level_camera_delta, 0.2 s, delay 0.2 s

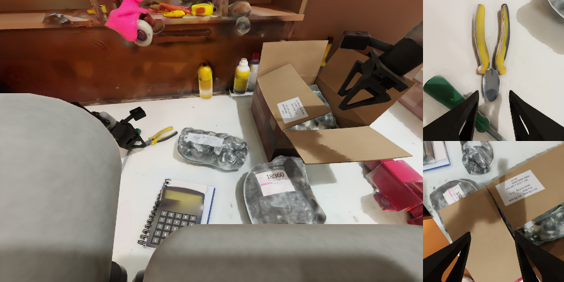R 312 222 356, -38 91 19, 42 -1 91, 61. L -279 485 469, 41 86 32, 63 -1 -78, 42. Base. Camera 517, 0 72 70, 100 0 0

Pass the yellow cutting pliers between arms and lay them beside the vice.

R500500500500500500501 L508515506500500499458 B500500500
